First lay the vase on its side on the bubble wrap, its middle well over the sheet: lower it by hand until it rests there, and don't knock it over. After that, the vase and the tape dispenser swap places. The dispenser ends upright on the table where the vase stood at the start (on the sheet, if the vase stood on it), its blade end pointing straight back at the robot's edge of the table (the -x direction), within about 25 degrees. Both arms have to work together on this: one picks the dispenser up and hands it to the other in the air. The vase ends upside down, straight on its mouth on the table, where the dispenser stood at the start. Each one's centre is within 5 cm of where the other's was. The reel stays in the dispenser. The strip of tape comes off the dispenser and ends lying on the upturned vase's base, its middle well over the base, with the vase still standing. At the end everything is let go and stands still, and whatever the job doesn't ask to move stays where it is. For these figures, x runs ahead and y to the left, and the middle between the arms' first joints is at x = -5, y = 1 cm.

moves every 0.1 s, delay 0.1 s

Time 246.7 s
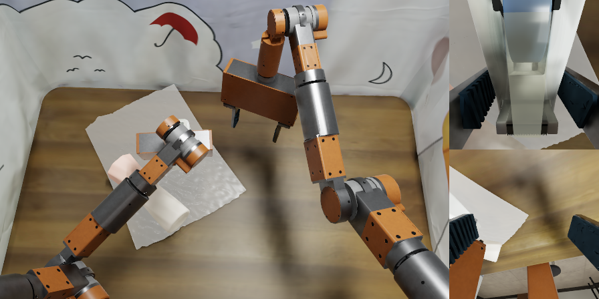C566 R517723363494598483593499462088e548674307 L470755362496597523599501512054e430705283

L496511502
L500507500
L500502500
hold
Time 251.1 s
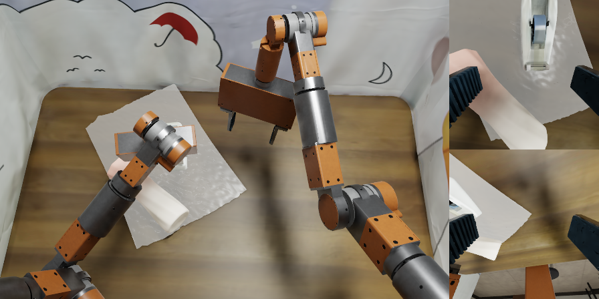C566 R512724360489599488596507473088e547679301 L461739353497597524599500513088e426707279

R471514475509482510500 L453490469
R471514477510483509500 L454490470
R471513477512484508500 L455489471e477511477
R471512476512483507500 L455490470e478509477
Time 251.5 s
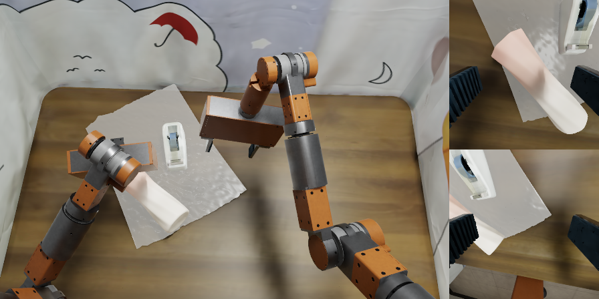C566 R499730351478597500597522501088e544691287 L440734341497597524599500513088e415713271

R470512477513483507500 L460491472
R470512477514484506500 L465492477
R470510478515485504500e509520470 L476495485
R471510479514485503500e511518474 L486497491
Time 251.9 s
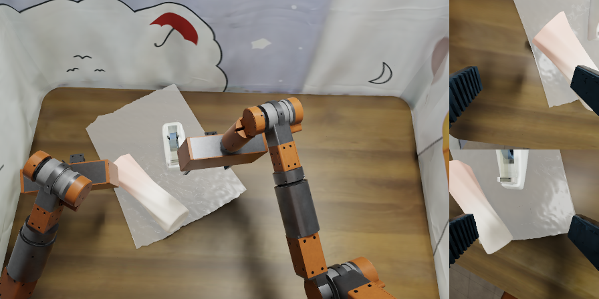C566 R484733342467593515591528531088e544700272 L424731331496597524599501514088e407715264

R472511480515484502500 L494499496
R471509481516484501500
R471508481516485500500
R471508482516485499500
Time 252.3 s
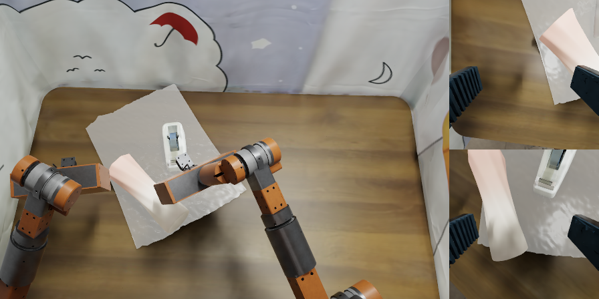C566 R472737336460587529580518557088e548706262 L423731331496597524599500514088e405715263

R475506485514487498500
R478505487512489497500
R485503491508492498500
R491502495505495499500
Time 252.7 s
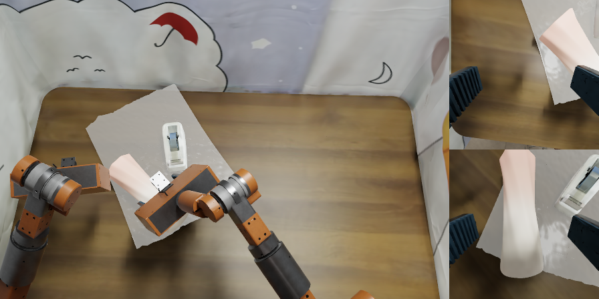C566 R462739331458582537569503572088e549708257 L423731331496597524599500514088e405715263

R497501498
hold
hold
hold
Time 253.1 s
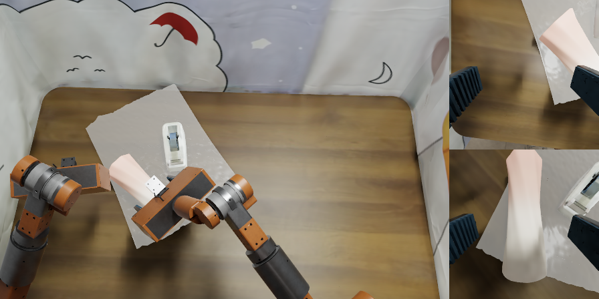C566 R461739330457582538568501573088e549708257 L423731331496597524599500514088e405715263

R496511504
R493521507
R488530511500499499500
R483537515
R484534514
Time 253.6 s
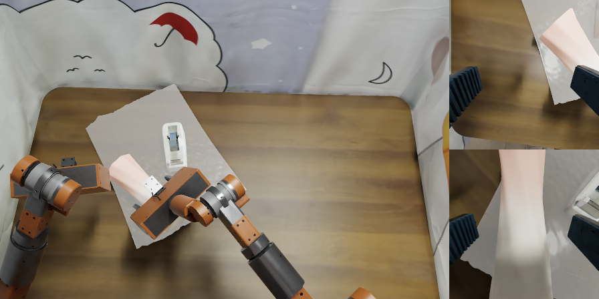C566 R457752336458582539568500573088e548707259 L423731331496597524599500514088e405715263

R486527512
R491518508
R495510504
R498505502500500500460
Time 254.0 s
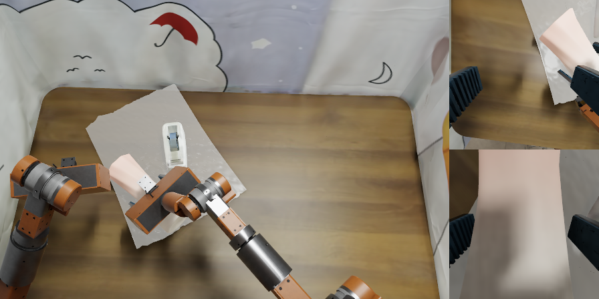C566 R453760339458582538568500573088e546705262 L423731331496597524599500514088e405715263

R499501500500500500460
R499500500500500500460
R500500500500500500460
R500500500500500500460
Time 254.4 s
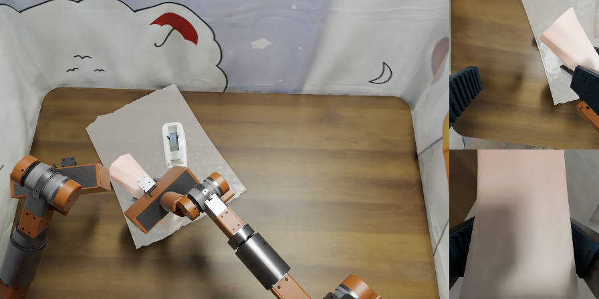C566 R452761339458582538568500574061e545705263 L423731331496597524599500514088e405715263

R500500500500500500460
R500499500500500500460
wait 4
R500488500
R500477500
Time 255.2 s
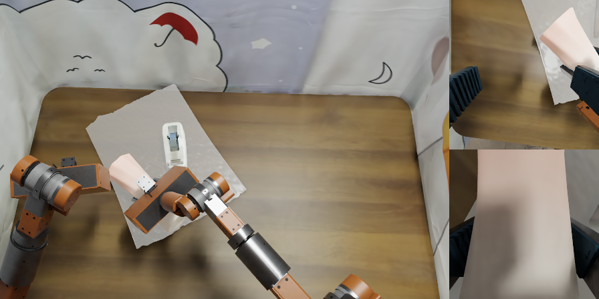C566 R453759339458583538568500574061e545705263 L423731331496597524599500514088e405715263

R511469505506501496490
R523464510511502491490
R535468515514503487490
R543474517515504484490
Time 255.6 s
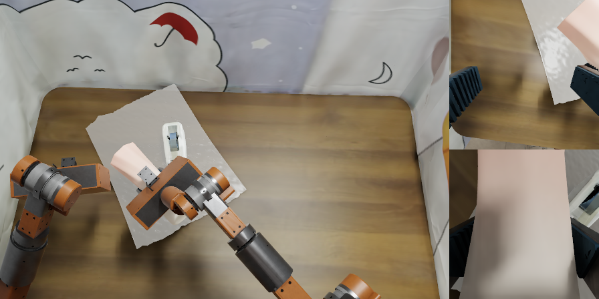C566 R462745343470581550568482570061e546705264 L423731331496597524599500514088e405715263

R548476518513504482490
R552478518510504480490
R555480519506504479490
R557482519503504478490
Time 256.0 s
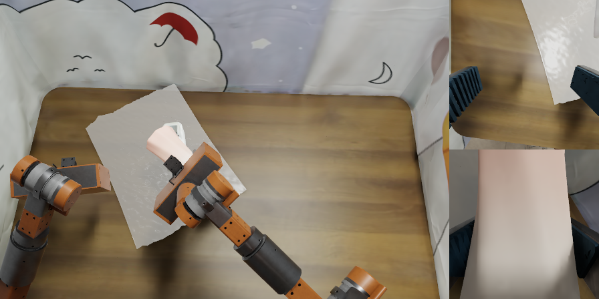C566 R485736350499578562562452562061e550705268 L423731331496597524599500514088e405715263

R558483521500502478490
R558487519496501478490
R558490519494500478490
R558492518492499479490
